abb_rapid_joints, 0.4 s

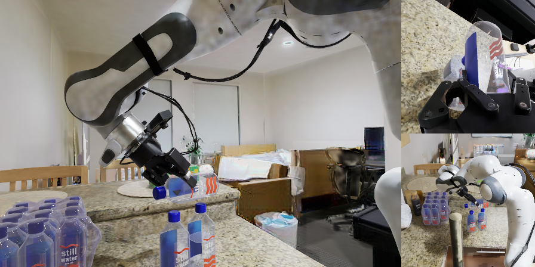R joints 37 11 -17 -103 -25 78 -74, 467 44 232, -34 -62 -71, -91 3 42, 67. Camera 37 403 360, 72 -70 1, -70 -72 -2
MoveAbsJ [37.1,11.1,-17.5,-102.5,-25.0,78.3,-74.3], vmax, fine, tool0;
g_MoveTo 66.6;

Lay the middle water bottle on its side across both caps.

MoveAbsJ [37.7,9.3,-17.3,-104.8,-26.7,80.1,-72.1], vmax, fine, tool0;
g_MoveTo 26.8;
